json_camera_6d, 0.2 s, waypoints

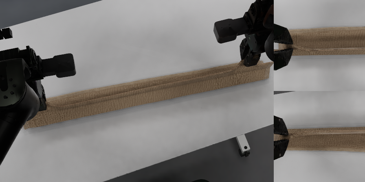R 321 -91 1063, 2 41 91, -22 -89 41, 9. L -266 34 1020, 2 39 92, 21 90 -39, 9. Camera 1084, 0 -33 -94
{"right": {"position": [0.321, -0.091, 1.063], "rotation": [-0.976, 0.204, -0.074, -0.216, -0.888, 0.407], "gripper": 0.009}, "left": {"position": [-0.266, 0.034, 1.020], "rotation": [0.977, -0.202, 0.061, 0.210, 0.897, -0.389], "gripper": 0.009}}

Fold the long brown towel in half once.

{"right": {"position": [0.318, -0.107, 1.080], "rotation": [-0.978, 0.198, -0.069, -0.208, -0.889, 0.407], "gripper": 0.000}, "left": {"position": [-0.274, 0.018, 1.036], "rotation": [0.975, -0.209, 0.068, 0.219, 0.896, -0.387], "gripper": 0.000}}
